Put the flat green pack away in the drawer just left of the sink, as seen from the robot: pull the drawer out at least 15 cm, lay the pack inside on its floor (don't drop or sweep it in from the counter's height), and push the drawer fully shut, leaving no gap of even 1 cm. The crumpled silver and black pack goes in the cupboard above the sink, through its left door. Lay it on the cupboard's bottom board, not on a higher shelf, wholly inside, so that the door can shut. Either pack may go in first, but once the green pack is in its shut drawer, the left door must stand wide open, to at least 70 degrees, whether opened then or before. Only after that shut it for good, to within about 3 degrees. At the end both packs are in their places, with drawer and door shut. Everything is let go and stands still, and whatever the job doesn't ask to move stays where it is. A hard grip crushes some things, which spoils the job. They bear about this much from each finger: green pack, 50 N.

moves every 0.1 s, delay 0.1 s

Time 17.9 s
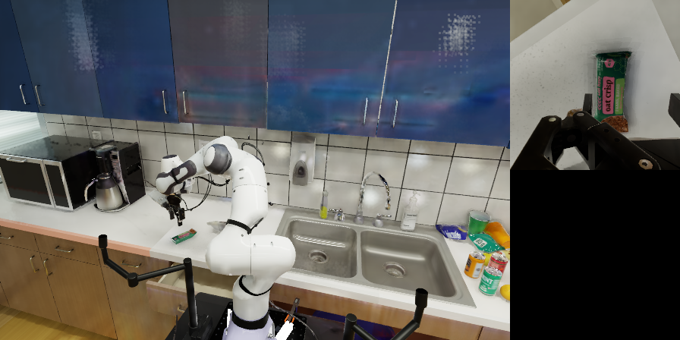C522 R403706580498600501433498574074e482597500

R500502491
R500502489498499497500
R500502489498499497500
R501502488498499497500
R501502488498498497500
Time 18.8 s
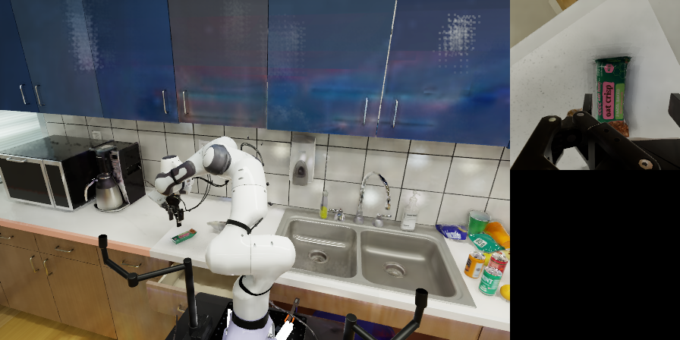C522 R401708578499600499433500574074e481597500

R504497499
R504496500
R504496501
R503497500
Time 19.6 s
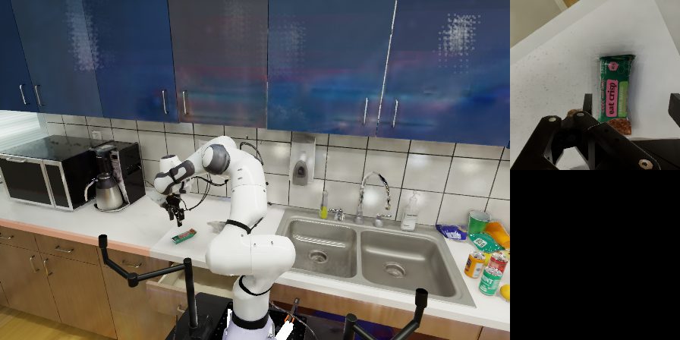C522 R403707578501600500432501573074e481596499

hold
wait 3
R501515501
R502530501
R501541502
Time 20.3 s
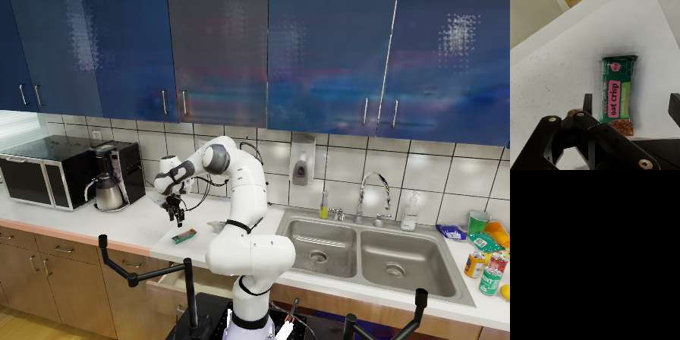C522 R404709577502600499432502573074e481597499

R497538503
R494538504
R493533506
R494530507
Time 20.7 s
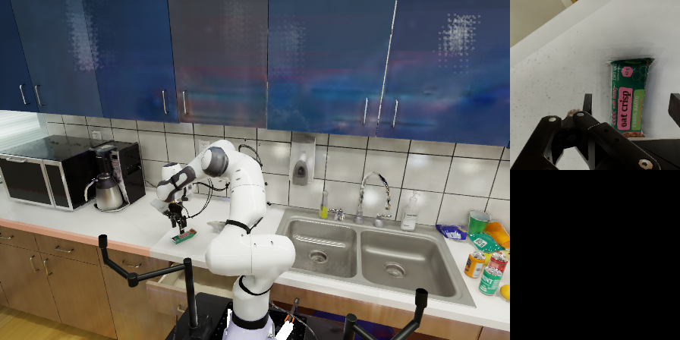C522 R405718576501600498432502574074e480599501

R494527508
R493524508
R493521508
R492519508
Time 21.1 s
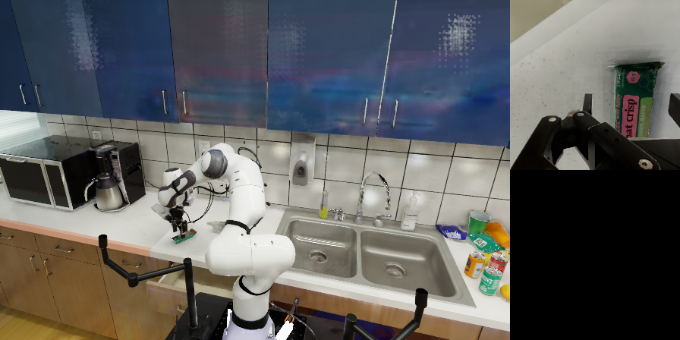C522 R406723576501600498432503573074e479602502

R492519509
R492518509
R492519509
R492516509
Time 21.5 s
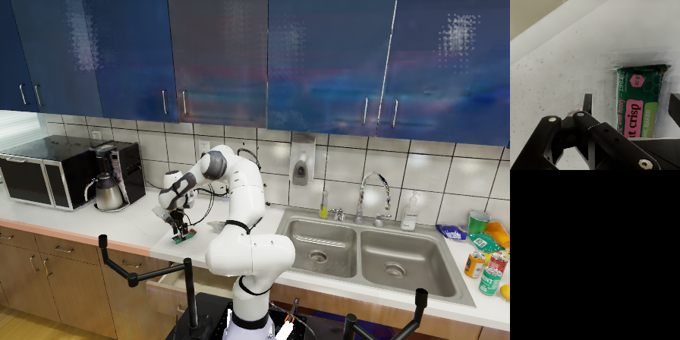C522 R406726576501600498432503573074e479603503

R491513509
R491510510
R491509510
R491509510
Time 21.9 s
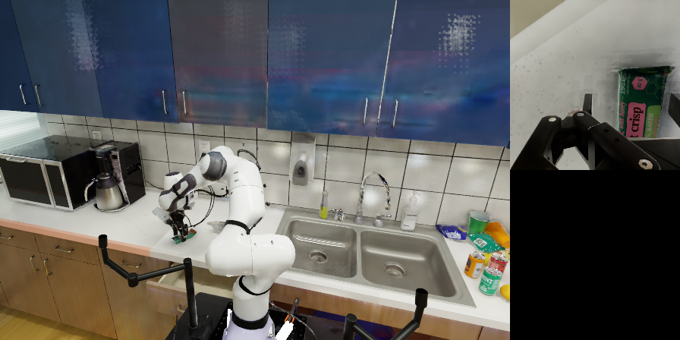C522 R406727576501600498432502573074e479604503

R492509507
R494507505
R496504503
R498500501
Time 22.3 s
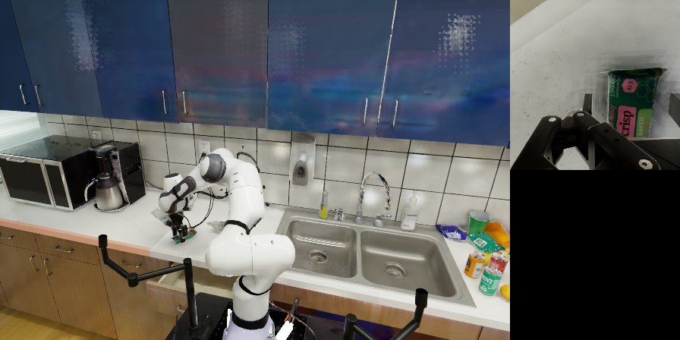C522 R404730578501600500431501573074e478607504

R499498500
R500497498
R500497498
R501497497
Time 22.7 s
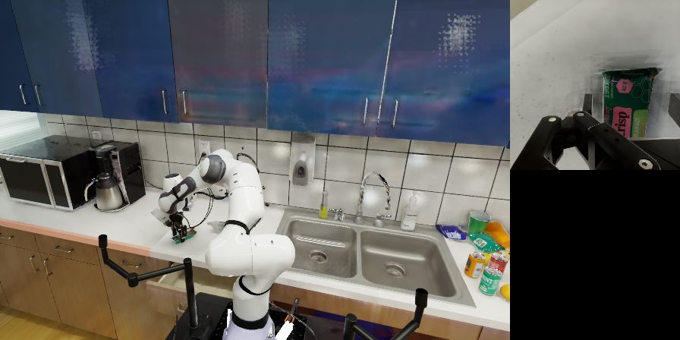C522 R403730579500600500432500573074e478608505

R501498498
R502498498
R503498498
R503498498
R503498498
R503498498500499500460
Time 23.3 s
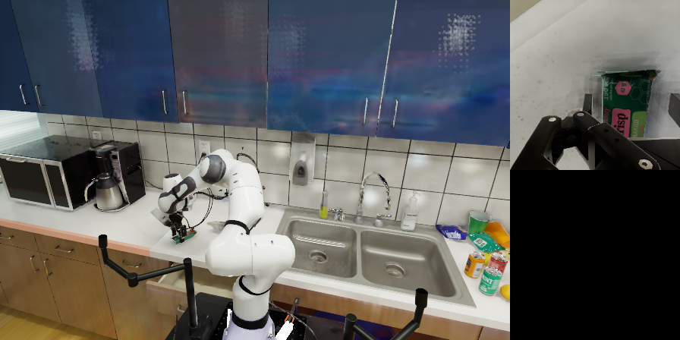C522 R403730578500600500432500573074e478608505

R503498498500499500460
R503498498500499500460
R503499498500499500460
R502499498500499500460
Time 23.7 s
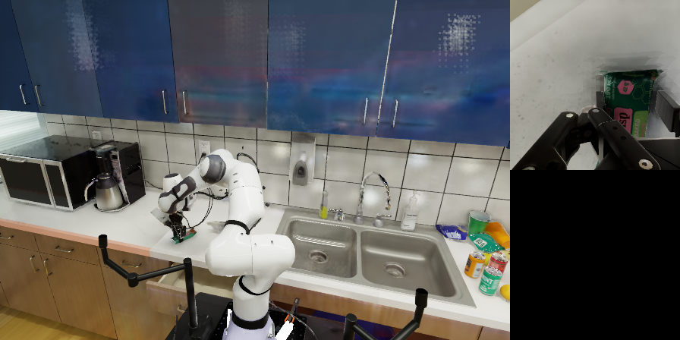C522 R403730578500600500432500573045e478607504

R501499498500499500460
R500500499500499500460
R500500500500499500460
R499500501500500501460
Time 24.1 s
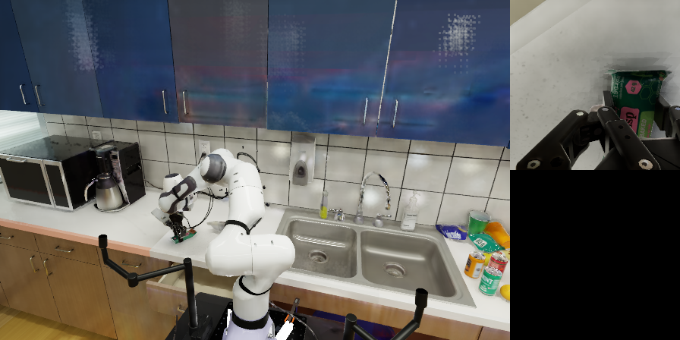C522 R404730578501600500432501573040e478607504

hold
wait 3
R501477493
R504454485
R507433479
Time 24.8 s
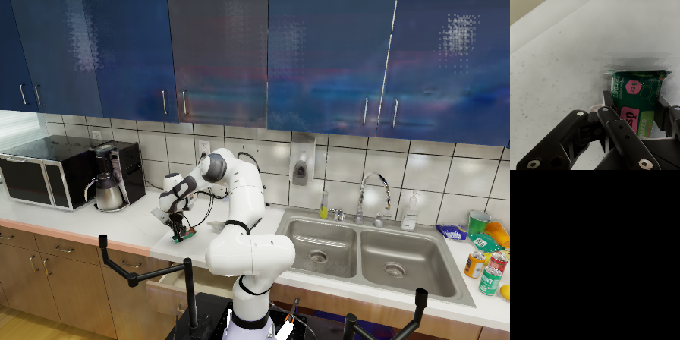C522 R403726578499600500432499573040e480603503

R512420473
R514439476
R513463481498500497490
R510486487498500497490
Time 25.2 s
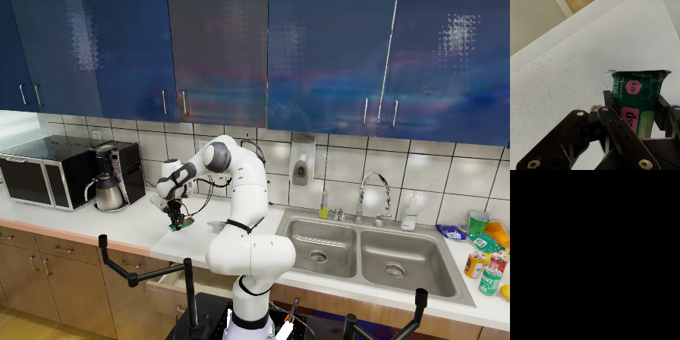C522 R405706573499600502432498573040e483592497

R506500491
R503504495
R502502497
hold
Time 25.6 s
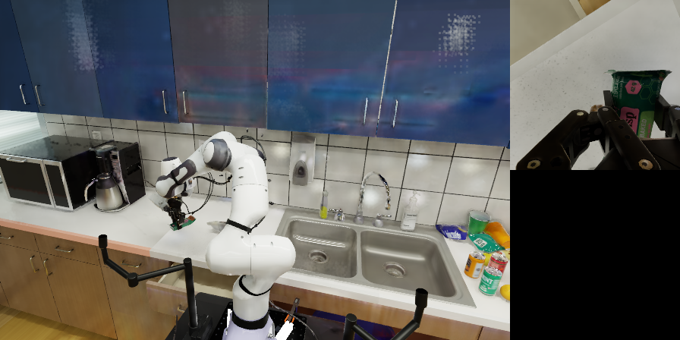C522 R406706571500600501432500573040e483589495

hold
R499499502
R499499503
R499498503
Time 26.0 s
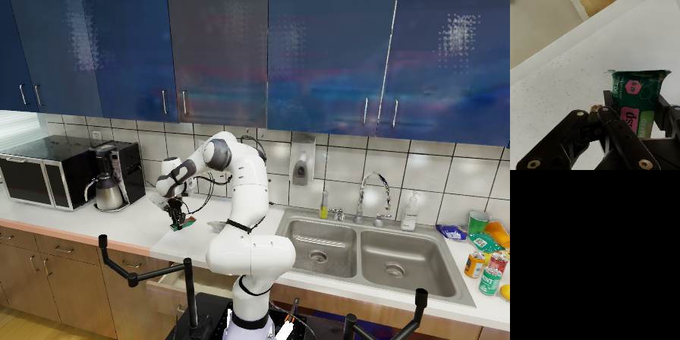C522 R406707570500600499432500573040e483589495

R498498503
R498499502
R498500501
R498501500
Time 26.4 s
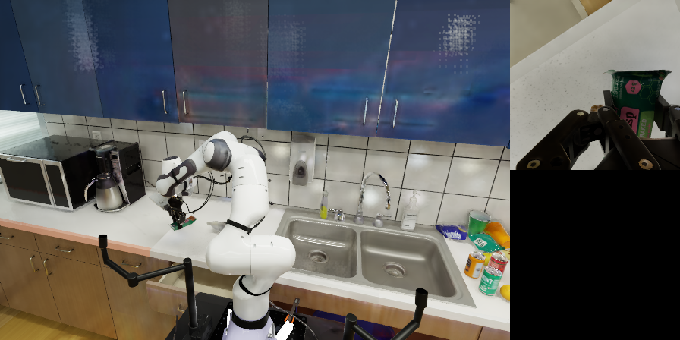C522 R407706571500600500432500573040e483589495

R498501500
hold
hold
hold
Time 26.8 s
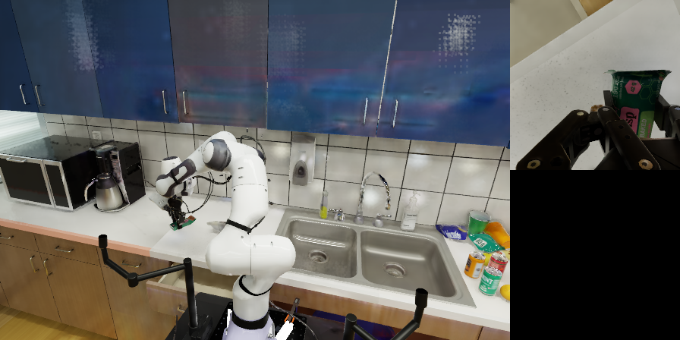C522 R406706571500600500432500573040e483589495

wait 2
R502499485495499502490
R505498470490499504490
R507496457486498505490
R511493449484497506490
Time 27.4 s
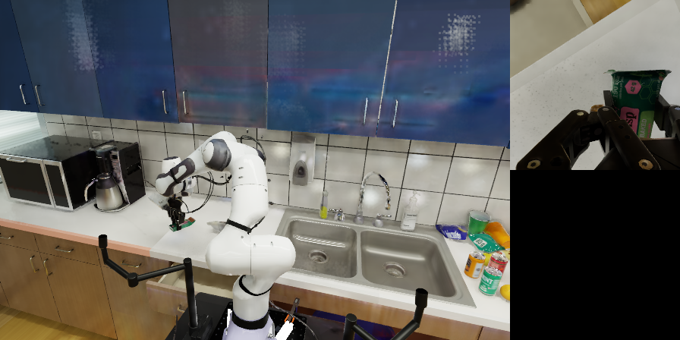C522 R406706566498600492431504573040e484589494

R515491446484497506490
R517489444484497506490
R515490457489497504490
R515491456489497504490
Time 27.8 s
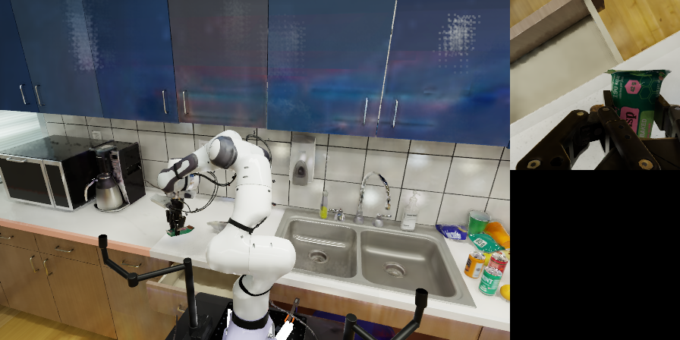C522 R407705552492596475429512570040e489587494

R515491453488497504490
R516491447486497505490
R515492460490498503490
R516496459490498503490
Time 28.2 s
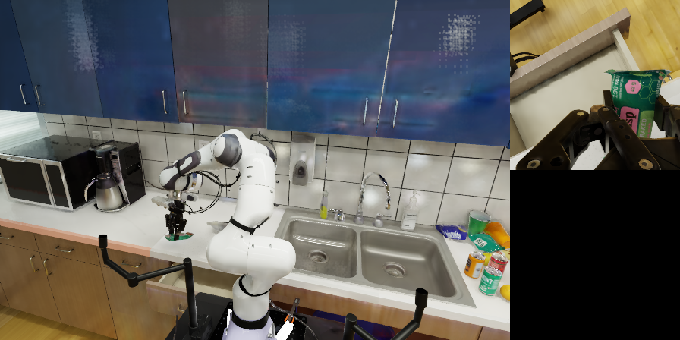C522 R409704540488591461427518566040e493585493

R516500456489498504490
R516503449487497505490
R515502460490498503490
R514512465491498503490
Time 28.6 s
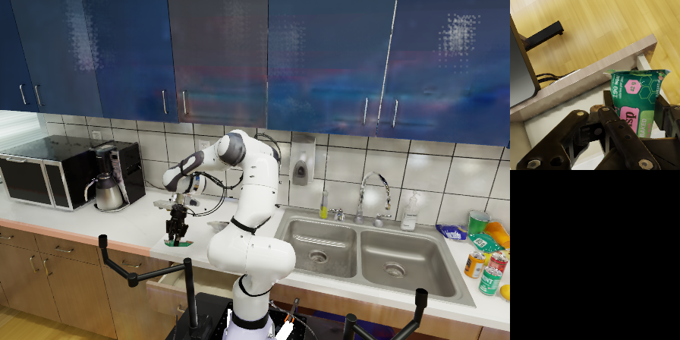C522 R411705529485585450424523561040e496585493

R511521468492498503490
R509530465491498504490
R507526473493499503490
R504533484496501503490
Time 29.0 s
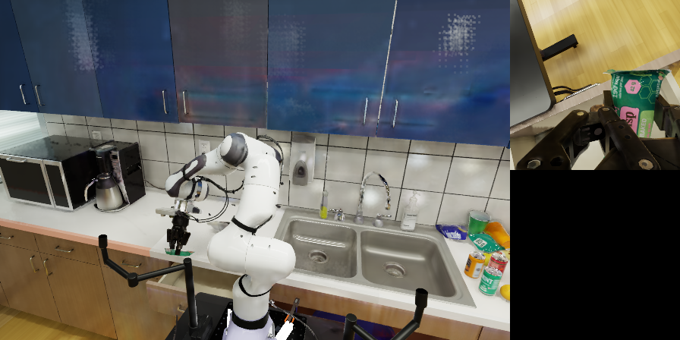C522 R414711519485580442422527557040e497587494

R502539494499501503490
R501547498
R501541499
R500544503507500499490
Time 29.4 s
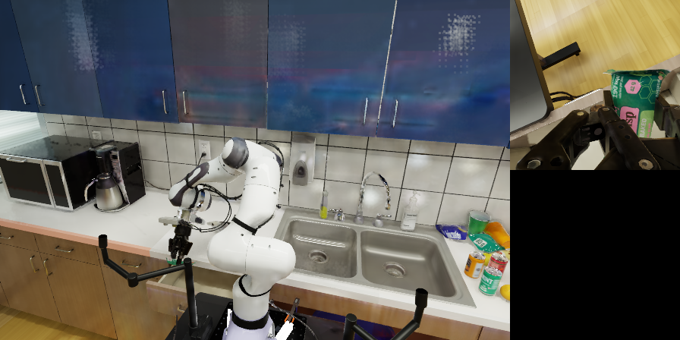C522 R415722517482578439422527557040e497593499

R500545508512499497490
R501538509513499497490
R502535509518499495490
R503532510523500493490
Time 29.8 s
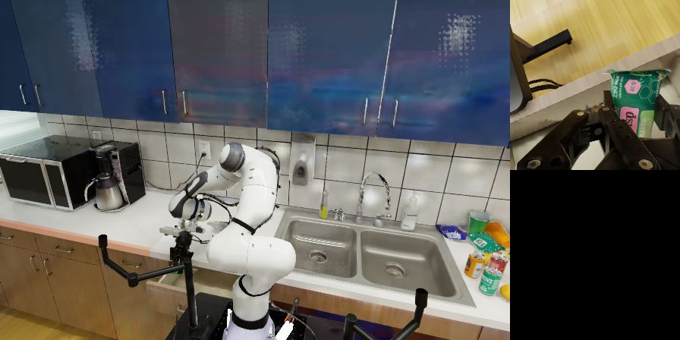C522 R415735521484585449422521559040e493597501

R505531511527501491490
R507529510529501490490
R509525510530501490490
R509521511531501490490
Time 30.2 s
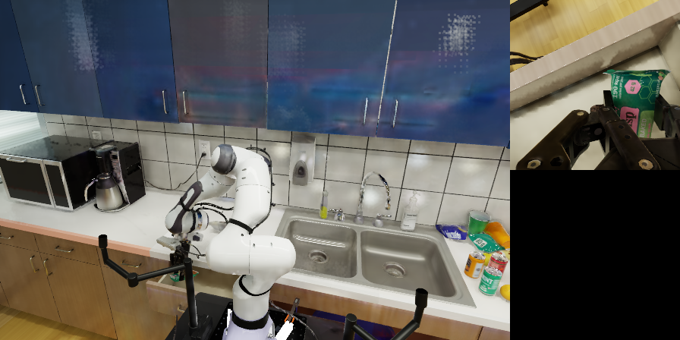C522 R415746525491595469424513563040e485597500

R508525509528501492490
R506528505525501493490
R504524501519501496490
R502524495511501498490
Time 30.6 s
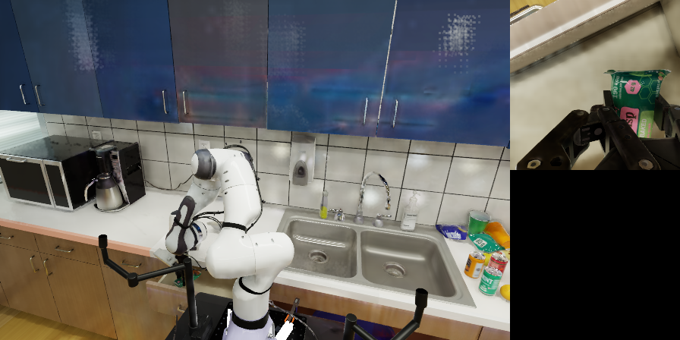C522 R418756529500600495424504565040e470596495

R499523492505501500490
R499524491
R498524493
R497522494501501503490
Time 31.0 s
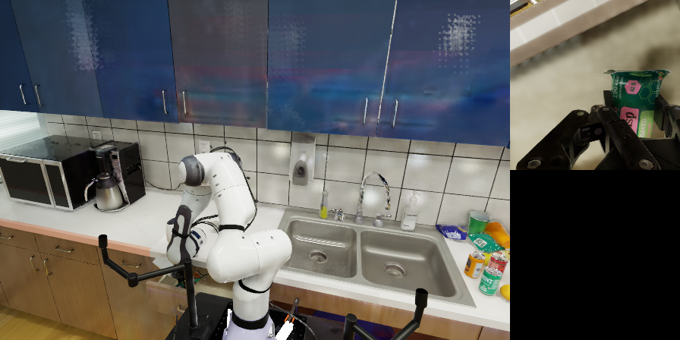C522 R419761528502600499424503565040e463599494

R495520493
R494517492
R494515492
R493514492
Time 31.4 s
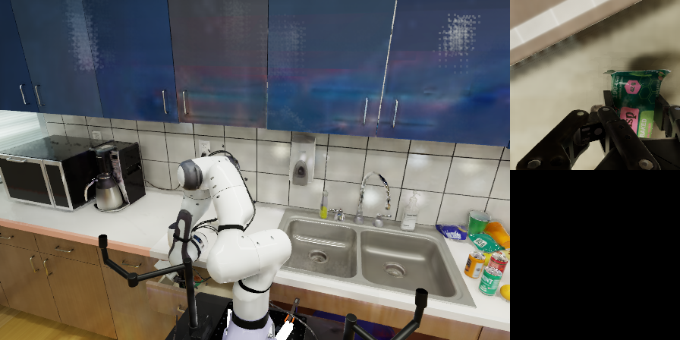C522 R419766528502600499424502565040e461603495

R494513492
R494511492
R495509492
R495506492
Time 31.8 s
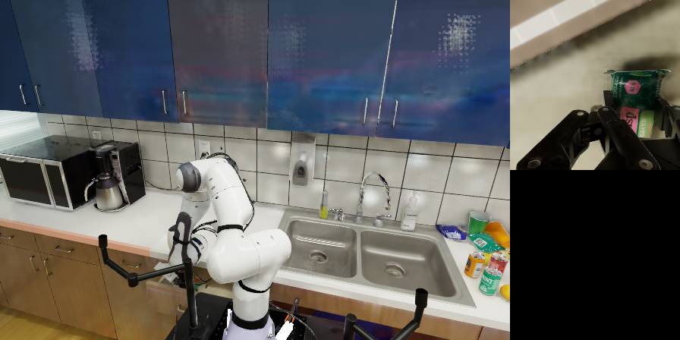C522 R419768528502600499424502565040e460605495

R495505492
R495504492
R495503492
R496503492
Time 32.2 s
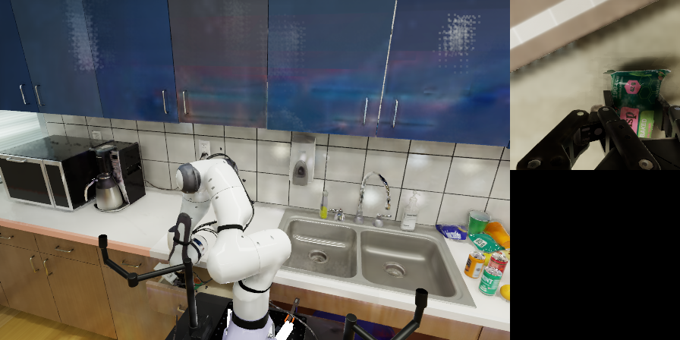C522 R418769528501600500424501565039e459606496

R498502494
R499501495
R500499497
R500498498
